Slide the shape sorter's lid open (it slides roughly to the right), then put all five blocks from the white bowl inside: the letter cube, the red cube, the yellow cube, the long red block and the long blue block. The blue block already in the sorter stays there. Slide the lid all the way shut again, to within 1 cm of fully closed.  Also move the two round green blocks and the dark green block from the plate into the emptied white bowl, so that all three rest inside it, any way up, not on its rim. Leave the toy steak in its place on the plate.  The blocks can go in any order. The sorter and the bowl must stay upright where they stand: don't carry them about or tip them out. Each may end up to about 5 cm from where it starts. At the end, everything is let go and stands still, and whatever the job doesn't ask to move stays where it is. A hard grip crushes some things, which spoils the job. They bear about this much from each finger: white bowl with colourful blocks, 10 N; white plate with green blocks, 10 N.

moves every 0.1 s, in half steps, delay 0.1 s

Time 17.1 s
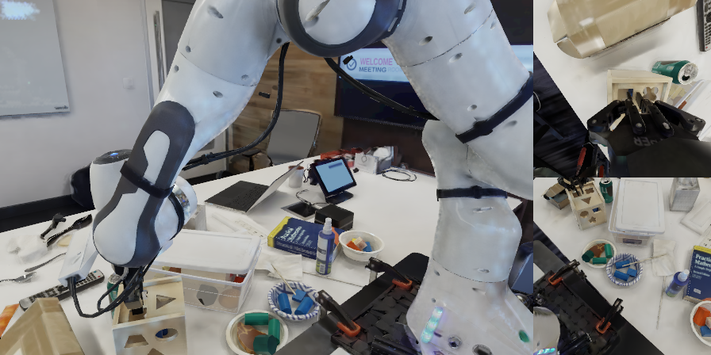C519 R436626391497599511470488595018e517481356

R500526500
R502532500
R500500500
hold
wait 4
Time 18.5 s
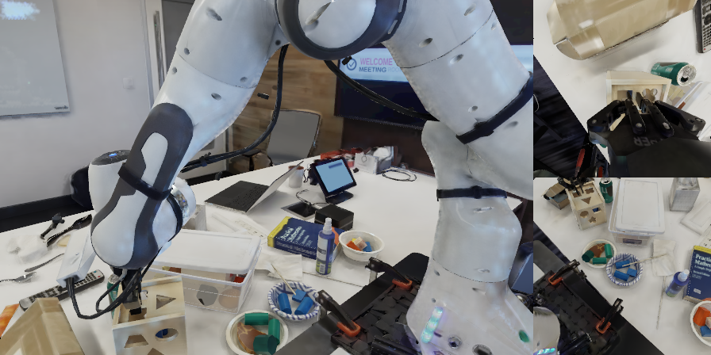C519 R435626391496599512470487594018e517482355

R591502523
R605502526
R611502524
R611500522
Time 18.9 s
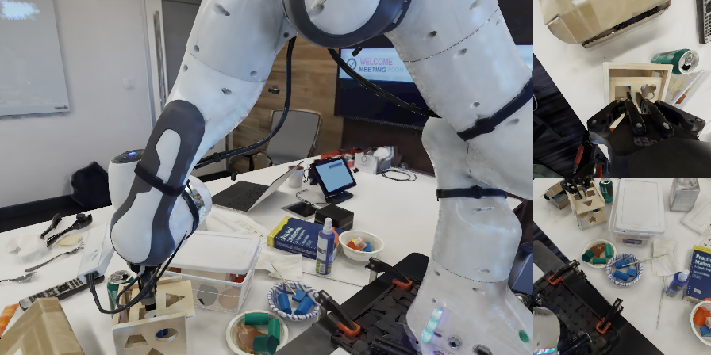C519 R443626395496599513470487595018e518479356

R603500518
R588500513
R576500507
R564500504
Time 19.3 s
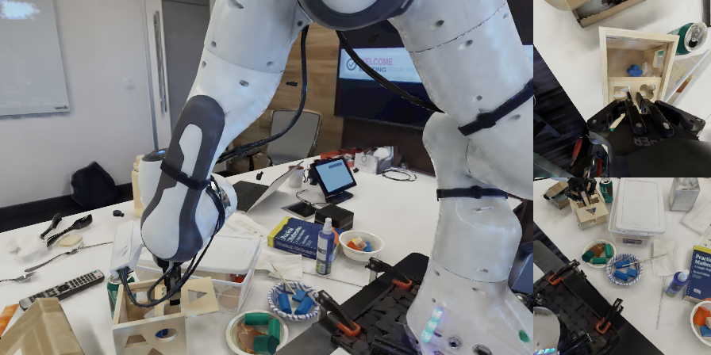C519 R454626399497599513471487595018e521474358

R556500500
R548500498
R544500498
R542500496
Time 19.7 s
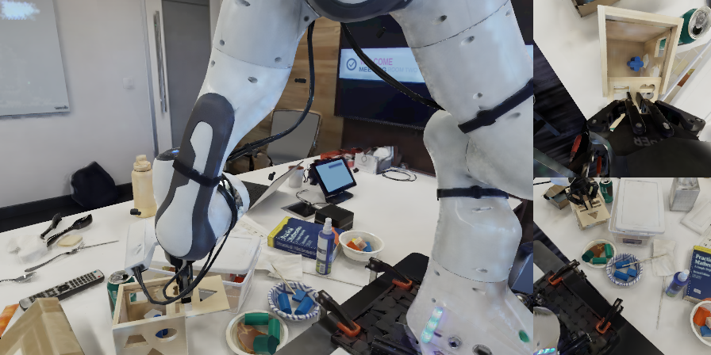C519 R459626400497599513471487595018e523473359

R540500495
R540500495
R538500495
R534500493
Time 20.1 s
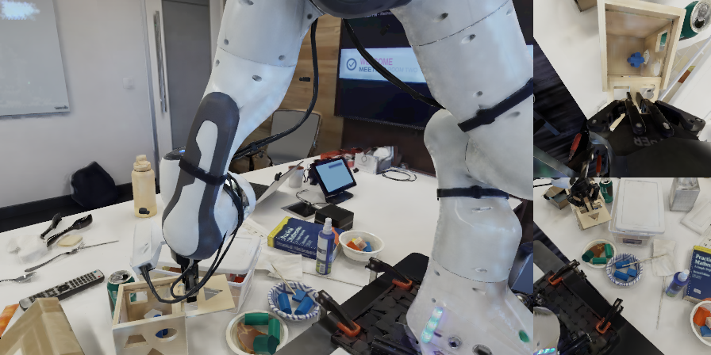C519 R462626401497599513471487595018e524472360

R528500493
R524500491
R522500491
R520500491
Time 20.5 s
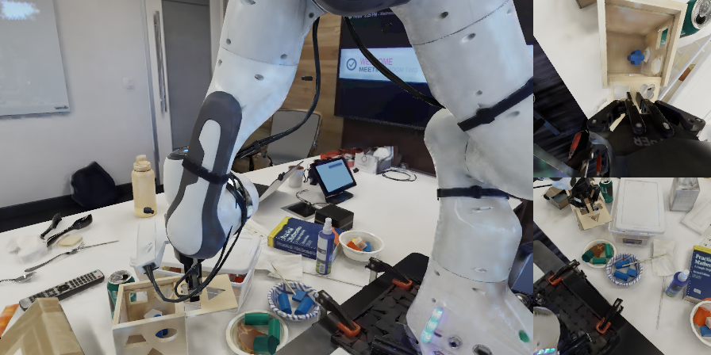C519 R463626401497599513471487595018e524471361

R520500491
R520500491
R520500491
R526476491
R532454491
R554442508494502500500
R571432523492502500500
R579434525492502500500
R589446529490502500500
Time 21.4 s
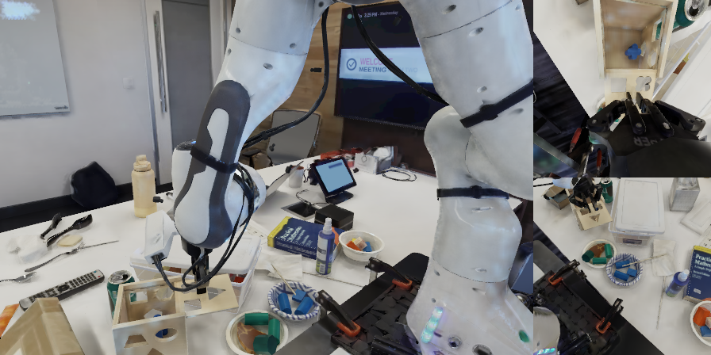C519 R468622405497599513472487595018e528467362

R597458530490502500500
R601468532490502500500
R601472536490502500500
R597472536490502502500
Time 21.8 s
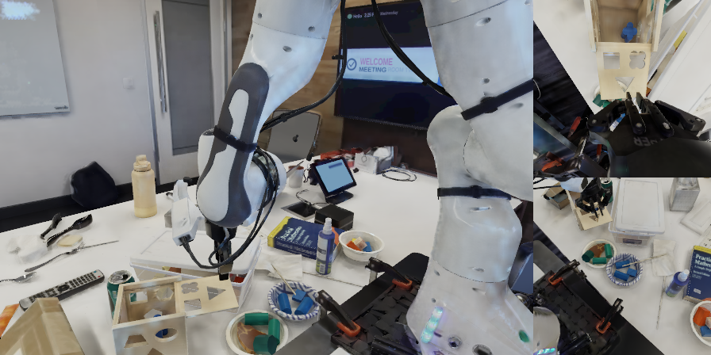C519 R480618412499600510474490596018e534462367

R591472533490502504500
R589472531490502504500
R587472531492502506500
R585474529492502506500
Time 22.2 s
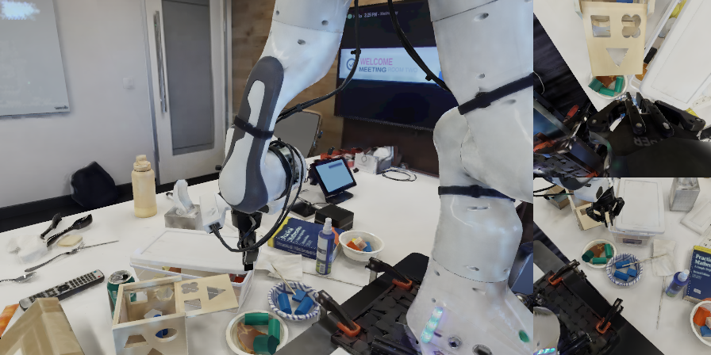C519 R494617420502600506476494597018e539459374

R583474529492502506500
R583474531494502506500
R581474531494502506500
R583474533494502506500
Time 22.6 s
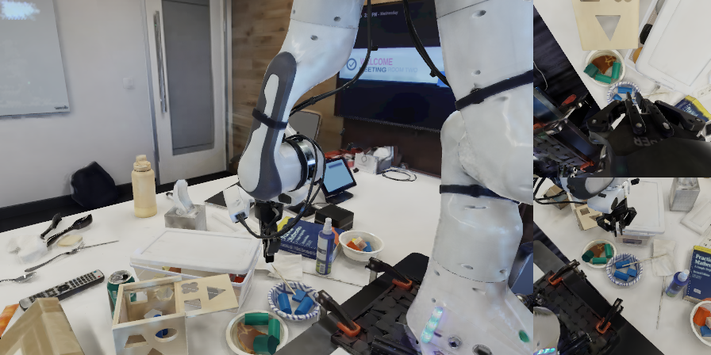C519 R507617427503600503478497598018e544457379

R583474533494502506500
R583474535494502506500
R585474535496502506500
R585476535496502506500
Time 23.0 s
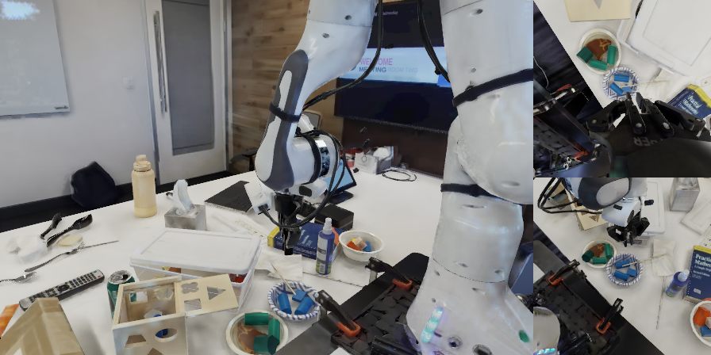C519 R519616435503600501480499598018e549455384

R583476533498502506500
R583476533498504506500
R581478535498504506500
R579478537498504506500
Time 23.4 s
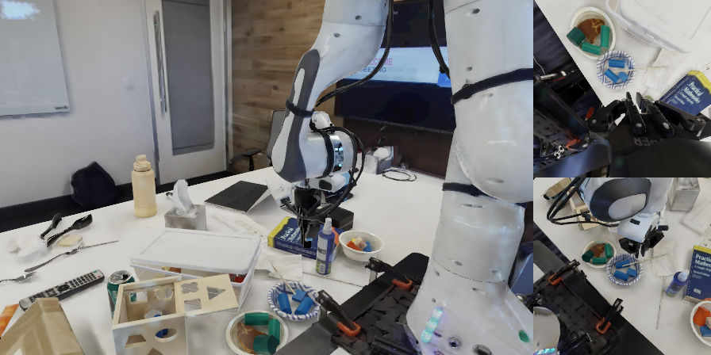C519 R531615442503600501482500598018e553454387

R579480539498504506500
R579482539498504506500
R575482541498504506500
R572484545498504506500
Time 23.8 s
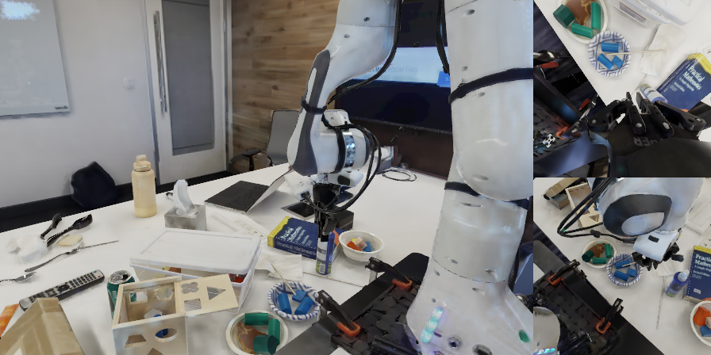C519 R545614450503600501485500599018e558454391

R568486551496504506500
R568490555496504506500
R568496559498502504509
R570502563498502502509
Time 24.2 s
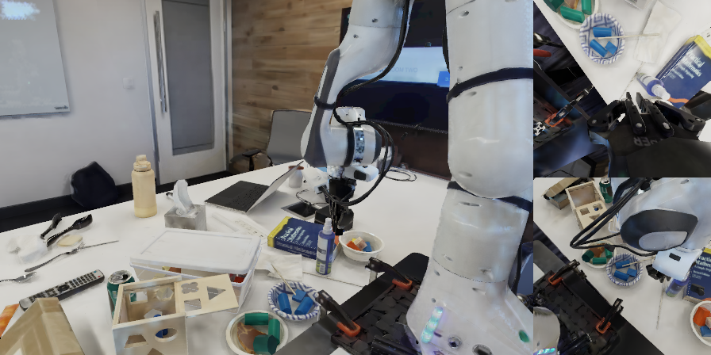C519 R556613458502600500487500599019e562454395

R568508565498502502507
R563514568496502500510
R561520572496502500510
R557524574496502500508
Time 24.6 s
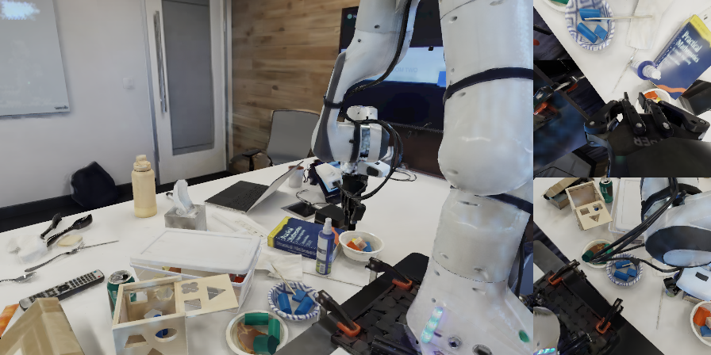C519 R567614467502600500489500599033e563457401

R551530578498502502513
R545536580498502502513
R539540582496502502511
R535544581496502502516
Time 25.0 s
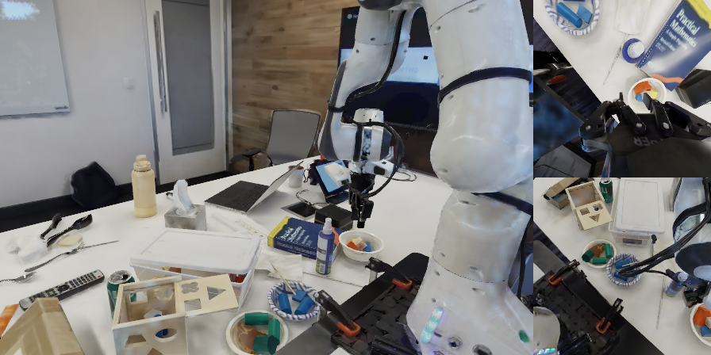C519 R576617478503600499491501600049e563462409

R535546581496504502515
R531546577498504502512
R522538559
R518536547
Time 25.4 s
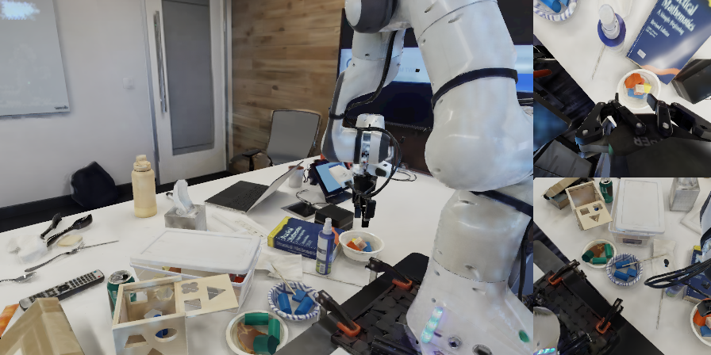C519 R583622490504600499493502600065e563469418

R515532539
R515528533
R513524529
R511520524498500506500
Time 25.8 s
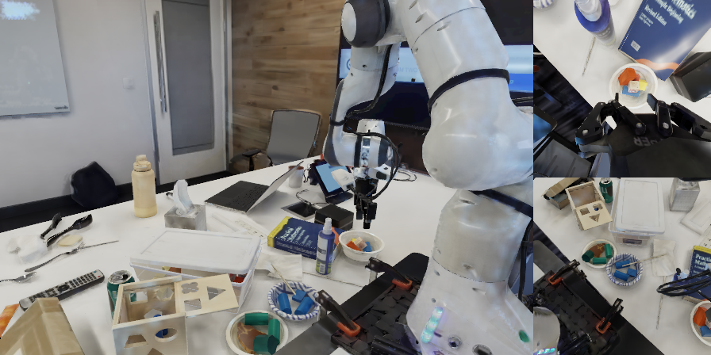C519 R586627495504600498493502600065e563475423

R507518518498500506500
R503516516498500506500
R501514514
R501514514
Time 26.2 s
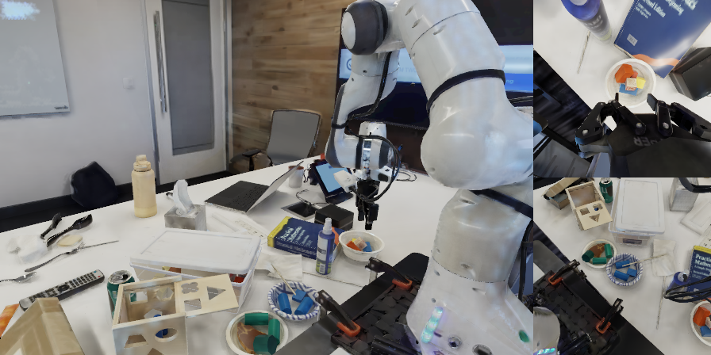C519 R589629498504600498494502600065e564478426

R502512512
R500510508
R498506504
R494504502
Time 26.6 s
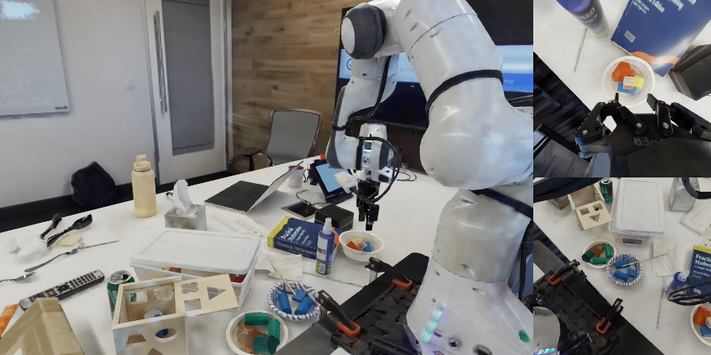C519 R590630500504600498493502600065e565479427

R492502500
R492502500
R492502500
R494500500
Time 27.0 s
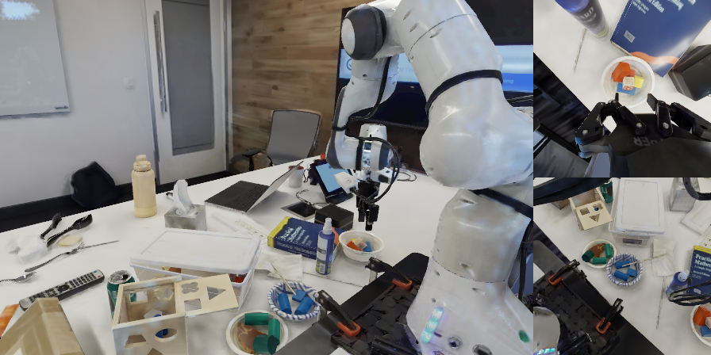C519 R590631500504600498493502600065e565480428

hold
hold
R498498498
R498498498
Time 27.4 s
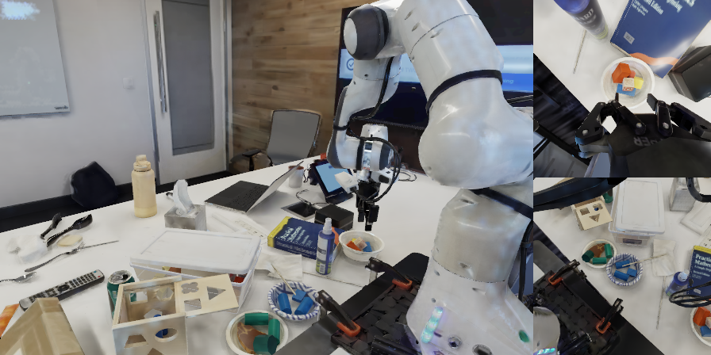C519 R590631500502600497493503600065e566480428

R498496498
R498496498
R500496498
R500496498
R500496498
R500496498
R500496498
R500498496
R500498496
R500500496
R500500496
R500500496
R500500496
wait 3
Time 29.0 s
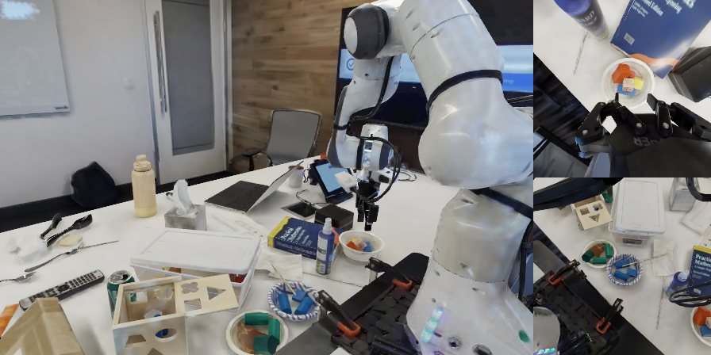C519 R589631500502600497493503600065e566480428

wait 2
R498526498500502498507
R496552494498506496507
R496578494498506496507
R502600500500506496500
R506596510502504494500
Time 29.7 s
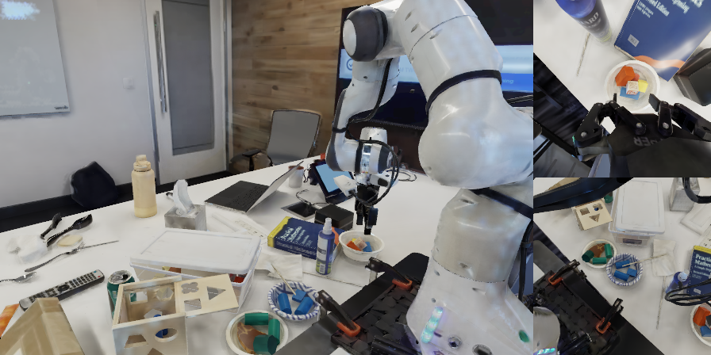C519 R588633498501600495494505600072e566481428

R509584518504504496500
R511560522504504496500
R509540522506504498500
R507526522506502498500
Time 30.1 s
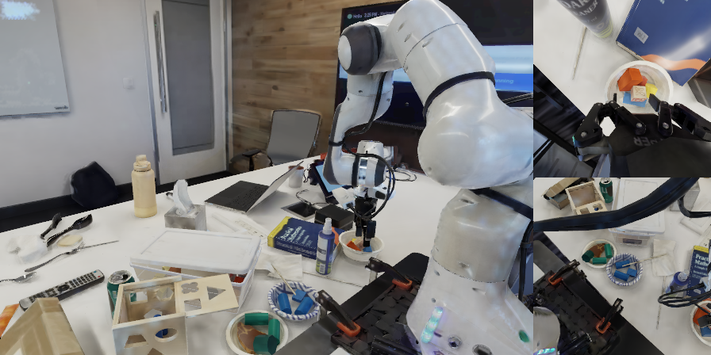C519 R588644495503600494495506600072e565488432

R505520522
R505518520
R505518520
R505518520504502500460
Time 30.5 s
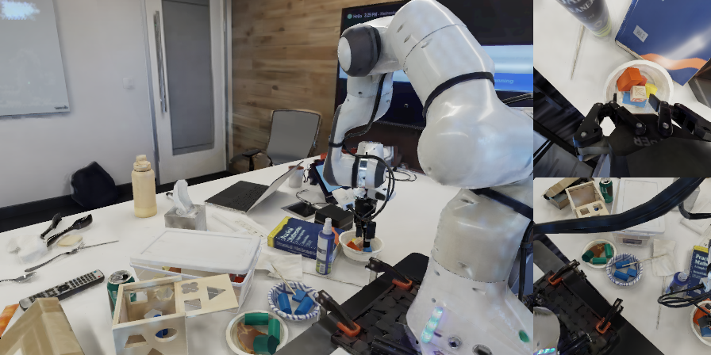C519 R588645496503600495495505600072e565489433

R505518516502502500460
R506516512502502500460
R504512506502500500460
R500506502500500500460
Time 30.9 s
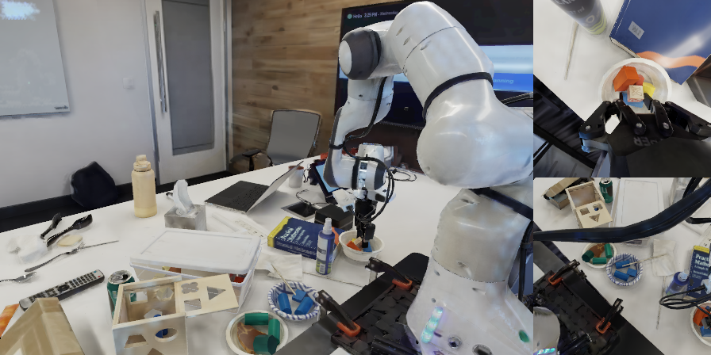C519 R589646498503600496496504600045e566490434

R498500500500500500460
R498496500500500500470
R498496498500500500470
R498496496500500500470
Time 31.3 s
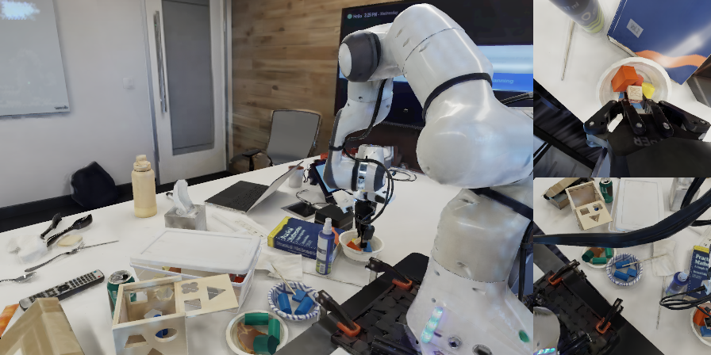C519 R589647499503600497496503600030e566491434

R498496496
R498496496
R498496496
R498496496
R498496496
R498496496
R498488492498500500490
R499480486496500500490
R499444484
R501408482
R490394452498496500490
R477390419498492502490
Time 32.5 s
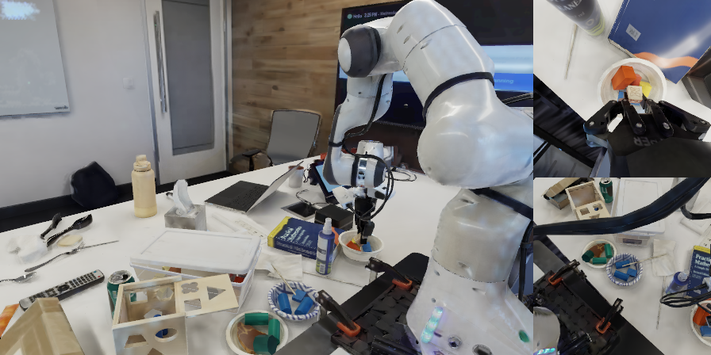C519 R588642499503600498496502600030e565487432

R466416393496486502490
R466440383498484502490
R470458385498482500490
R470468391500482500490
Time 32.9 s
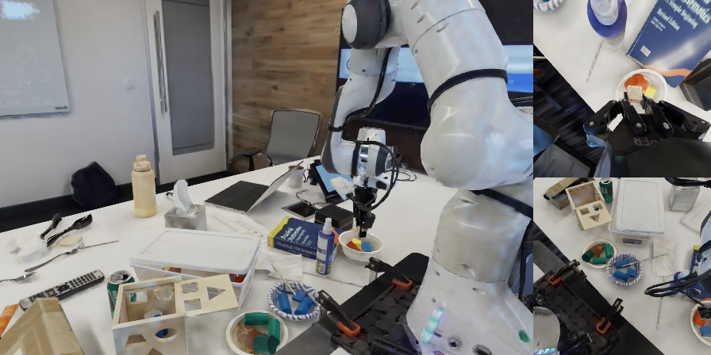C519 R583631487502600497491503600030e564475423

R468470397500482500490
R466470405502484500490
R457468410502484502490
R451468414504484502490
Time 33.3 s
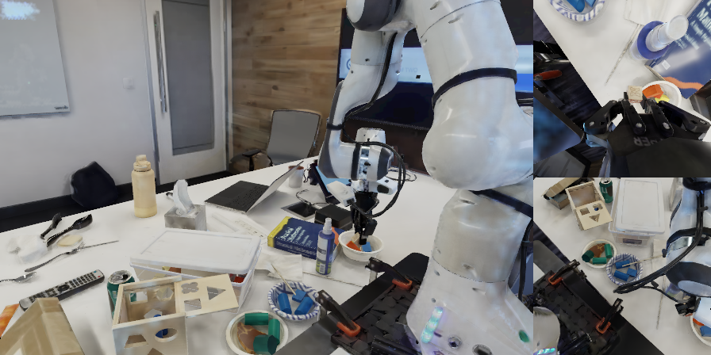C519 R578629472503600497483503599030e563468417

R447468418504486504490
R441470424504486504490
R437470430504486502490
R434470434504488502490
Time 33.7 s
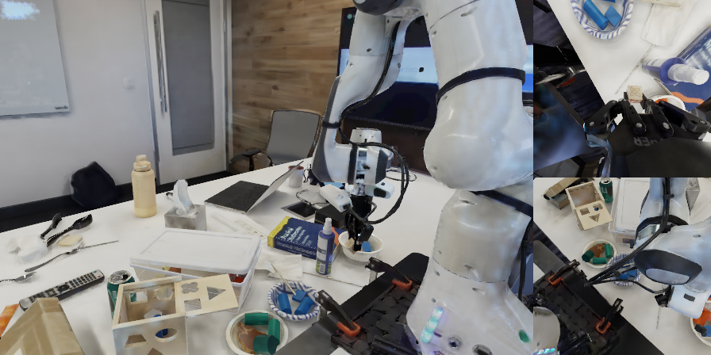C519 R569627460502600498476503597030e563463411

R428472437504486502490
R424472441504486504490
R422474443504486504490
R422474447504488502490
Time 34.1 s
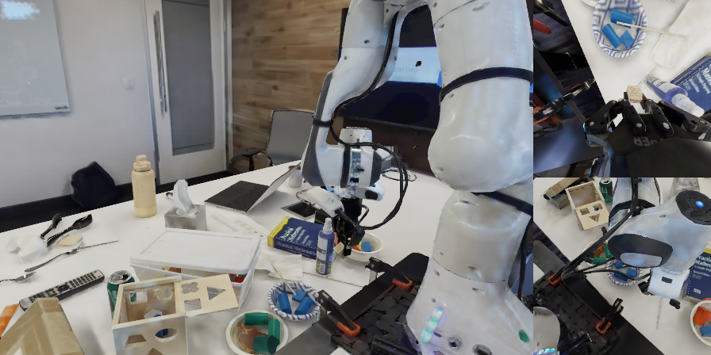C519 R558625450501600499466502594030e560460405

R420476451502488502490
R418476453502488502490
R416476455502488502490
R416478457502488502490
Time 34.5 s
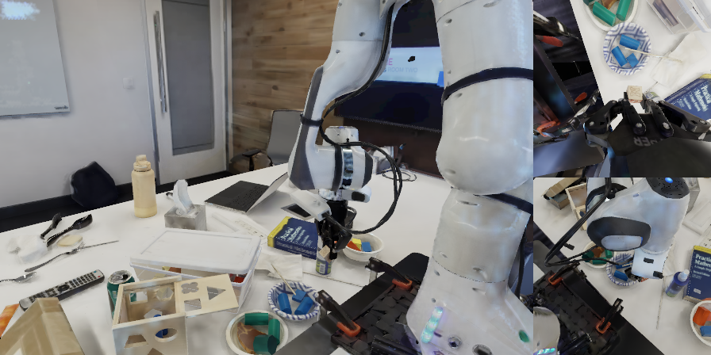C519 R546623441501600499459501591030e556458398

R416478457502488500490
R415478461502486500490
R415480461500486500490
R417480463498488500490
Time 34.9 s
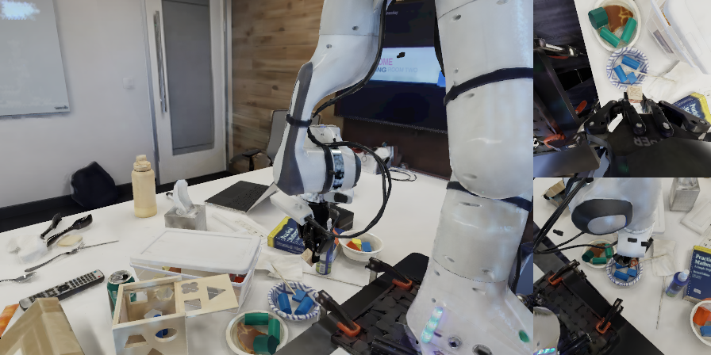C519 R533621434500600501451500587030e552457391

R417480463498488500490
R413480465496490500490
R409480467496490500490
R407482469496488500490
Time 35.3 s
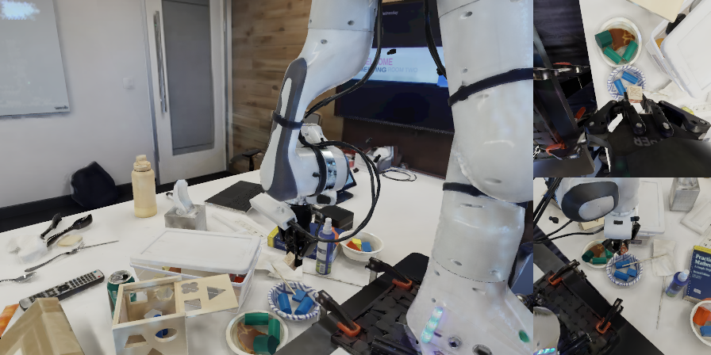C519 R520620427500600501445499583030e548456385

R407482471498488500490
R409482471498488500490
R411484471494490494490
R411486471490490490490
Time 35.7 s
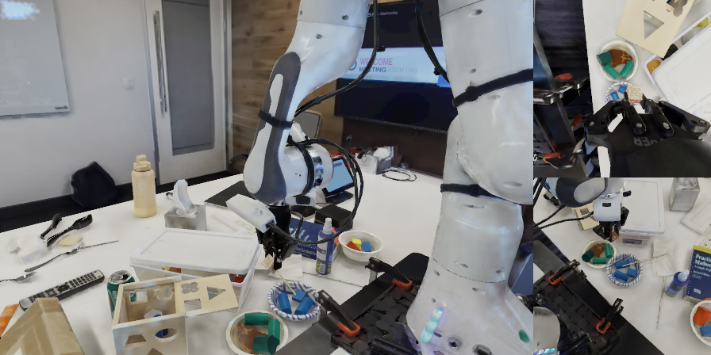C519 R507618421499600501438499579030e546456380

R411486473490488488490
R409488477491488486490
R411492479491488482490
R417496483491490482490
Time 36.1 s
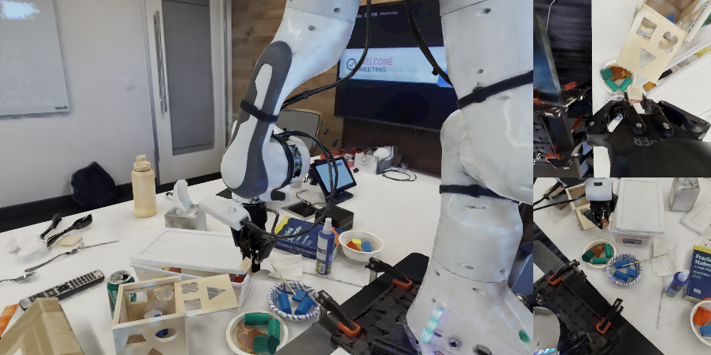C519 R493615413502600495433505574030e544456376

R438502496495492484490
R448504502497494484490
R458506502497494486490
R460504503497496486490
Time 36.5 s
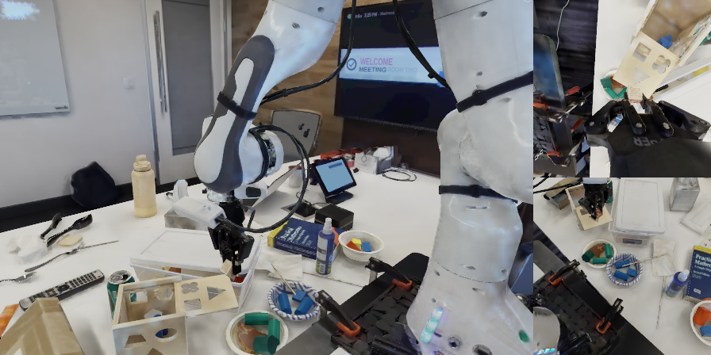C519 R484613409507599491429511570030e540458374

R462502503496496488490
R468502503498496488490
R472504503498498488490
R476504505500498490490
